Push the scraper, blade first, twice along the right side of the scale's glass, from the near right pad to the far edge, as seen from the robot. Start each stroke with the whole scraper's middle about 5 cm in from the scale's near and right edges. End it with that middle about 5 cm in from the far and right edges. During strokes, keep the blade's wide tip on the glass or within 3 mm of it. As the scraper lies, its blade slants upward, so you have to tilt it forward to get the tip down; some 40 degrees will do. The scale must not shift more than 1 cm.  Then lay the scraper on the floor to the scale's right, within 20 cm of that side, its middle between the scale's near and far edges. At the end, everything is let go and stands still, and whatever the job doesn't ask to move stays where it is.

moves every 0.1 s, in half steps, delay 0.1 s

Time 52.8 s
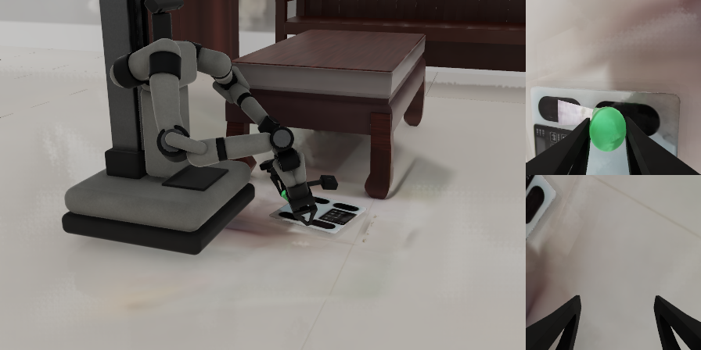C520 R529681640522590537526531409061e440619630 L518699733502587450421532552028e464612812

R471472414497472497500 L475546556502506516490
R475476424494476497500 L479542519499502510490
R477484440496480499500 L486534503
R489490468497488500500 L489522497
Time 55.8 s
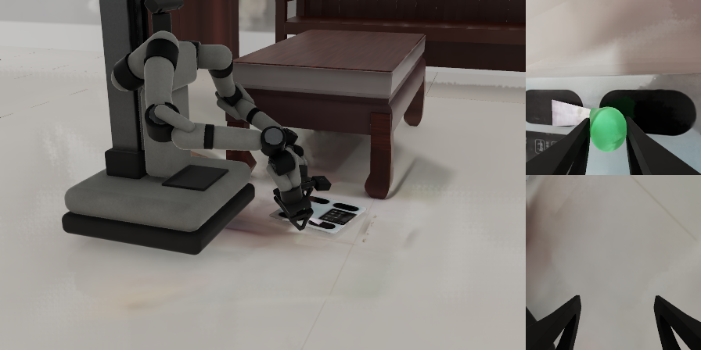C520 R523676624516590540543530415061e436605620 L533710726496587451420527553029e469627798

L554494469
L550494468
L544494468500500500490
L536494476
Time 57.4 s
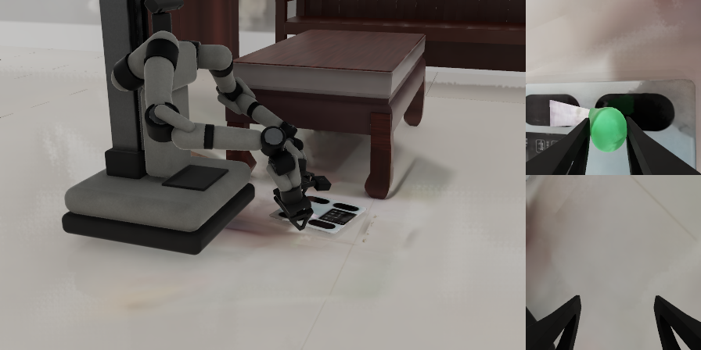C520 R523676624516590540543530415061e436605620 L525704731490588454419520556029e468620805

L450494541501498501490
L457494539
L468508533
L474522528
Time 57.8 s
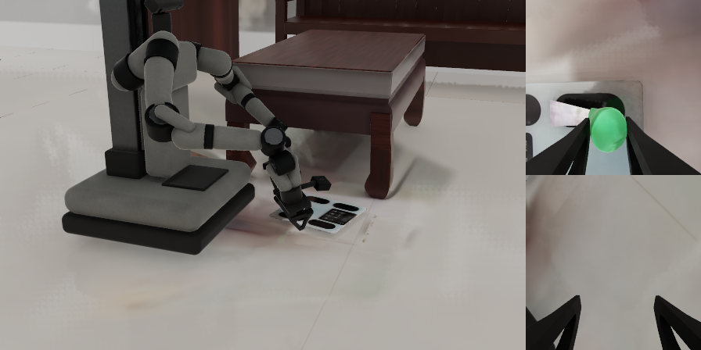C520 R523676624516590540543530415061e436605620 L514706739489589455418518555029e465613812

L485526516
L499520504
L517510497
L522504494
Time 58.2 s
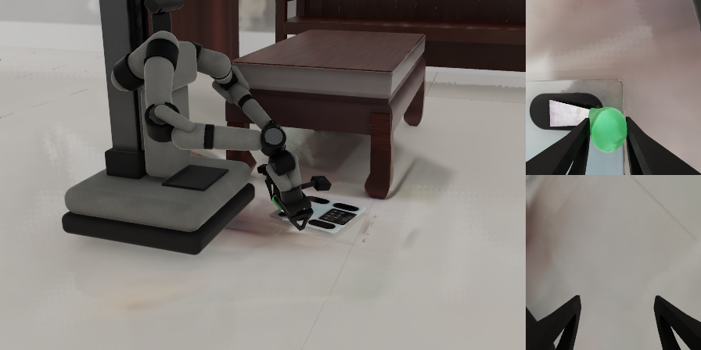C520 R523676624516590540543530415061e436605620 L513709739490588454419519555029e464614812

L531500491501498499490
L535498486
L543500480
L550498476
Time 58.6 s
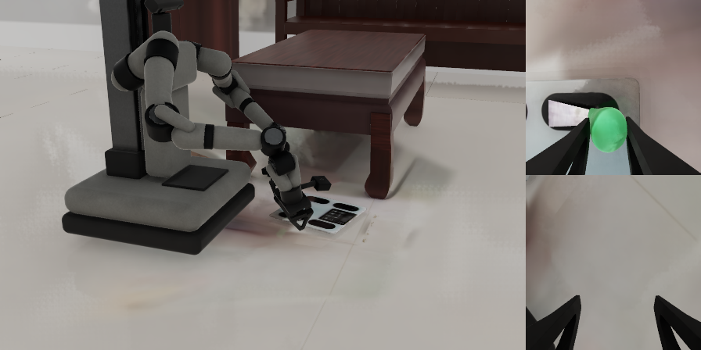C520 R523676624516590540543530415061e436605620 L518709736489588455419518555030e465619808

L552498472500498500490
L554496469
L556498467
L556496467501498499490
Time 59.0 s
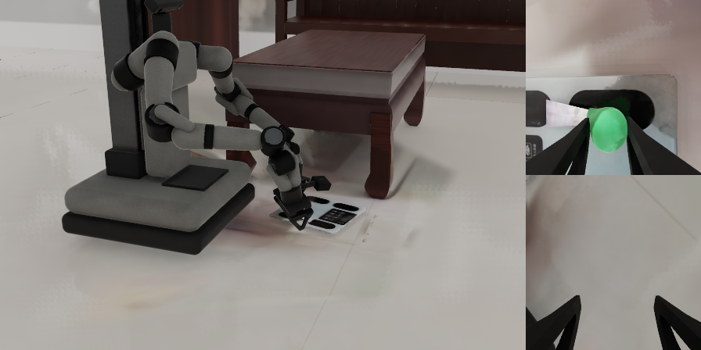C520 R523676624516590540543530415061e436605620 L527710730489589455418517555030e468625801

L554494466
L556494465
L554494466
L553494467500500500490
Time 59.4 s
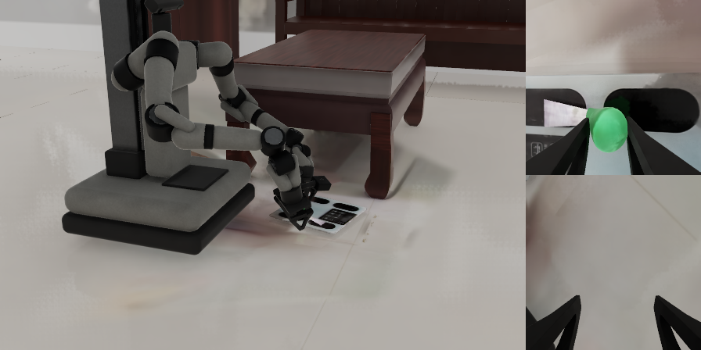C520 R523676624516590540543530415061e436605620 L535710725489589456418516554030e473628794

L549494469
L545494471
L539492474
L532492478500498500490
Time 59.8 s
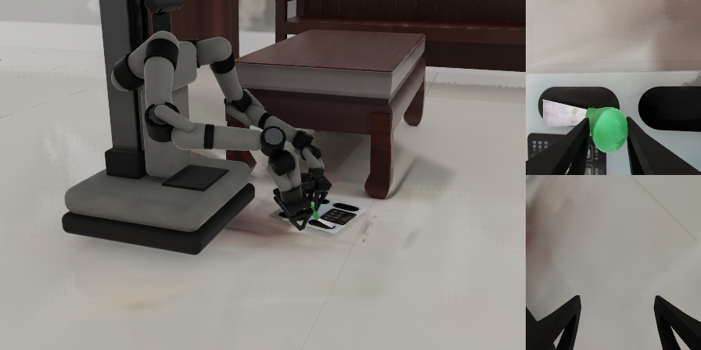C520 R523676624516590540543530415061e436605620 L543710720487589456418515554030e478630786

L524494487
L520494491
L500478483498500496490
L480462475497500494490
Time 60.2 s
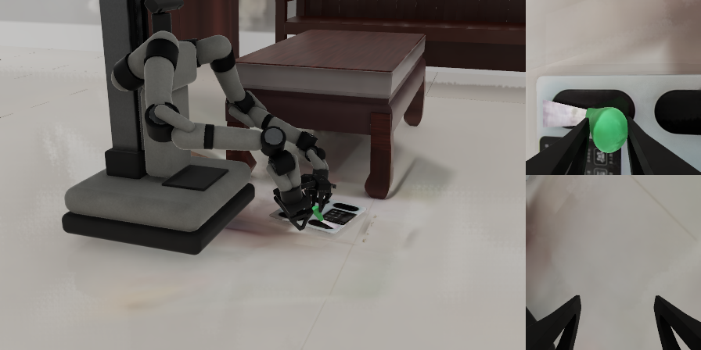C520 R523676624516590540543530415061e436605620 L544709718488589457417515554030e479630784

L487466479496500493490
L500492500
L506502508
L511496503
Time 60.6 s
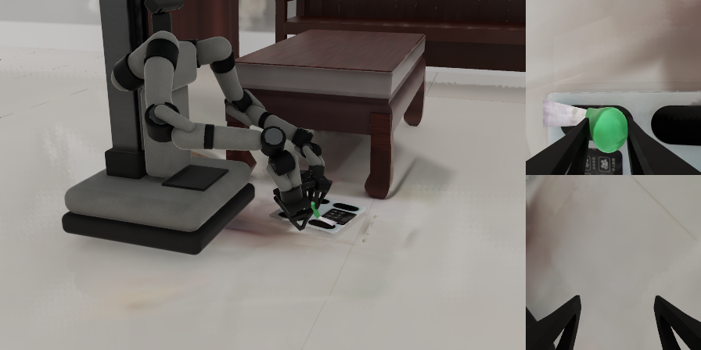C520 R523676624516590540543530415061e436605620 L541705715488589456419517556030e477630787

L513494501
L511494500
L510494501
L507496501
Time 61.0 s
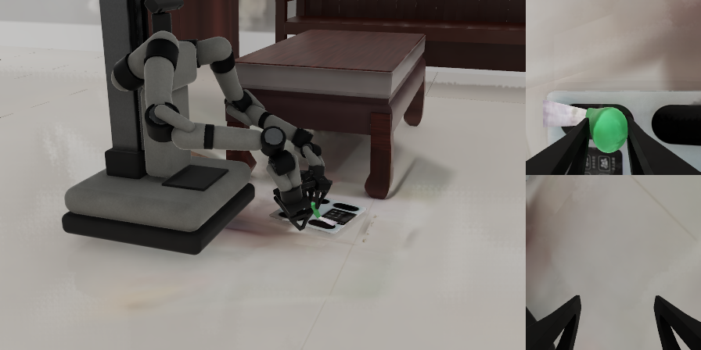C520 R523676624516590540543530415061e436605620 L542705715489589455418518555030e476630788

L504498498
hold
L464502471493500490490
L428504442488500481490
L393512426485504481490
L389522434487502482490
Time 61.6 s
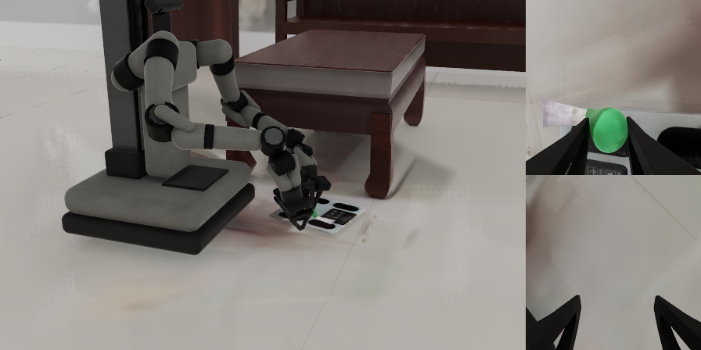C520 R523676624516590540543530415061e436605620 L529706703501585447421533552030e470633790

L430538461491500486490
L460552476493502490490
L481554491
L494534489
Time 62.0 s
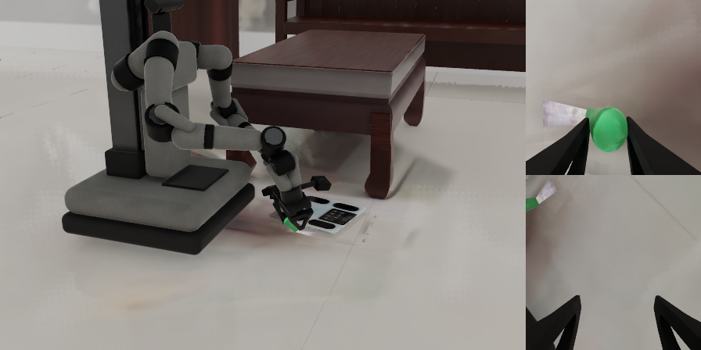C520 R523676624516590540543530415061e436605620 L521715700506583445423539551030e463637790

L498518490
L500508492
L501502493
L500500494
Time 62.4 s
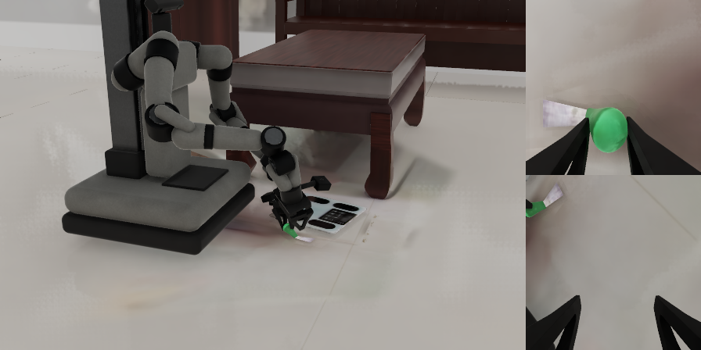C520 R523676624516590540543530415061e436605620 L520718700506583444423539550030e463639788

L500498494
L500498494
L501498496
L501498496
L500498497
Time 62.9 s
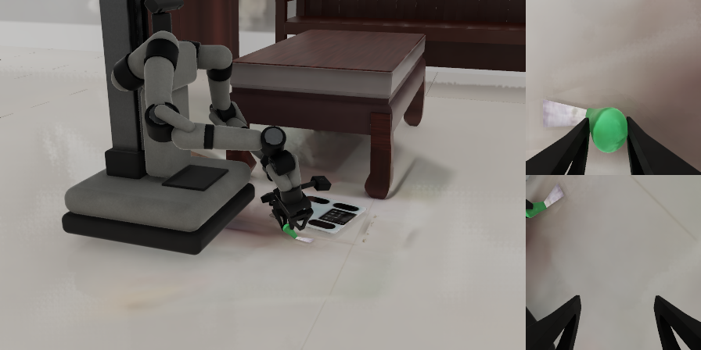C520 R523676624516590540543530415061e436605620 L520718699506583444423539551030e463639787

hold
L500496500500500500540
L500494500500500500540
L499480513501500501534
L496462521500500500514
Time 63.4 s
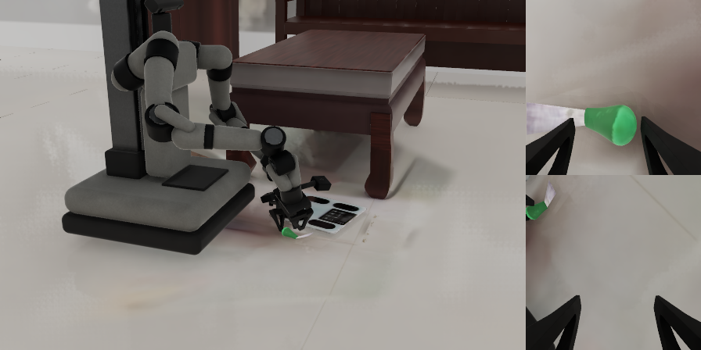C520 R523676624516590540543530415061e436605620 L520716699506582443424541551067e463638789

L492442528
L494432536
L489432529
L492440526
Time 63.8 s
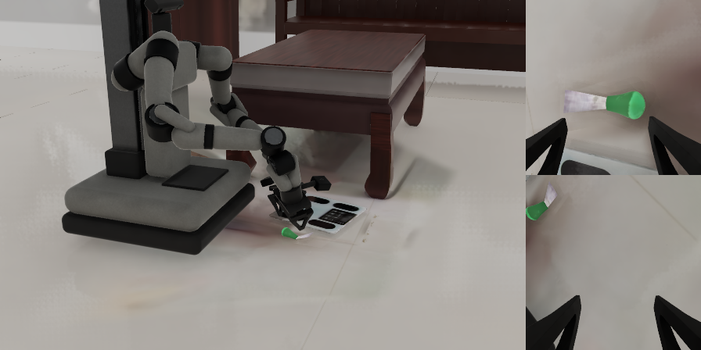C520 R523676624516590540543530415061e436605620 L521700702507581443425542550069e463632796

L489472517
L492498512
L492508509
L493506507
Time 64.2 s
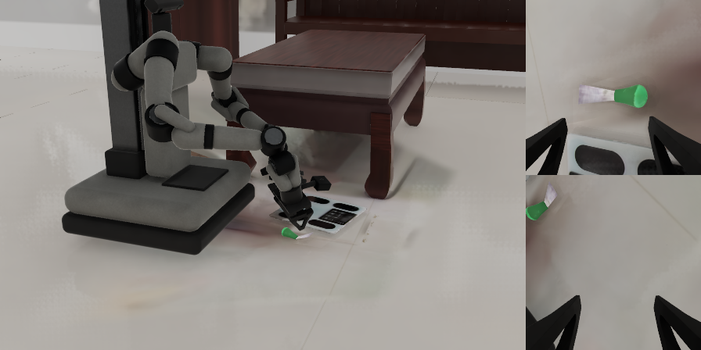C520 R523676624516590540543530415061e436605620 L521696704507582443425543551069e464629800

L492506506
L492508506
L496506504
L497502503
hold
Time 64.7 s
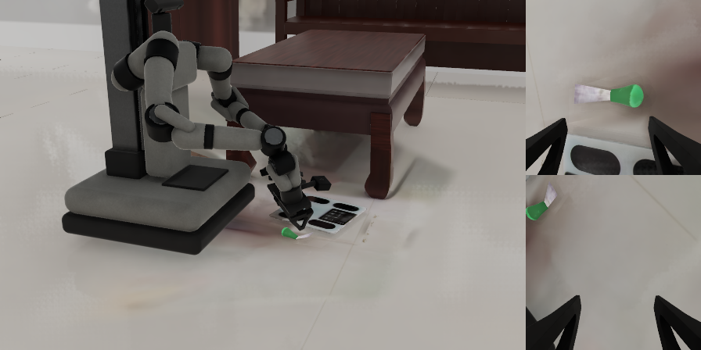C520 R523676624516590540543530415061e436605620 L520696704506582443424541551069e463629800

hold
hold
hold
hold
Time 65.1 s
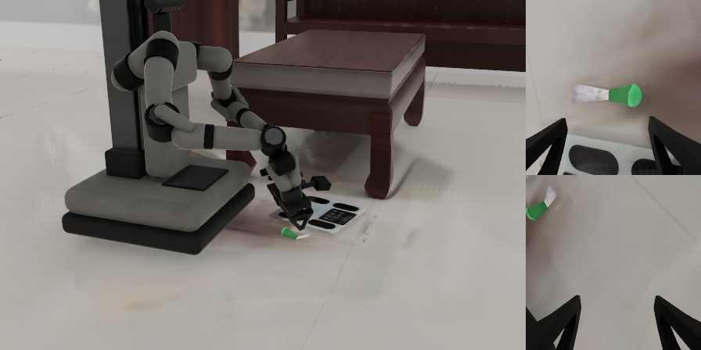C520 R523676624516590540543530415061e436605620 L520697705506582444424541551069e463629800

hold
hold
hold
hold
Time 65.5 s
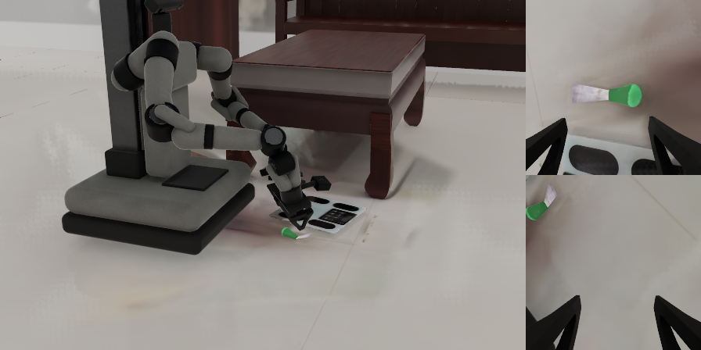C520 R523676624516590540543530415061e436605620 L520697705506582444424541551069e463629800

hold
hold
hold
hold
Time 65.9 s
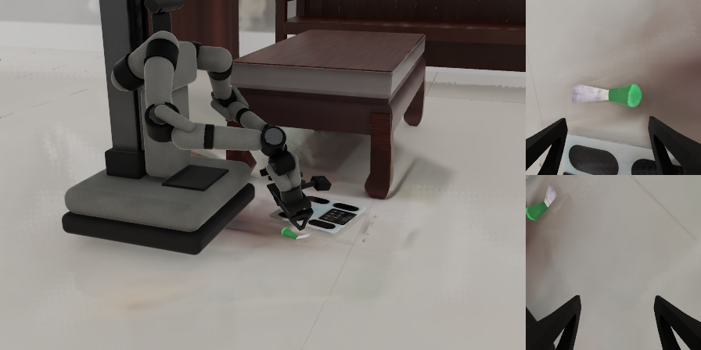C520 R523676624516590540543530415061e436605620 L520697705506582444424541551069e463629800

done
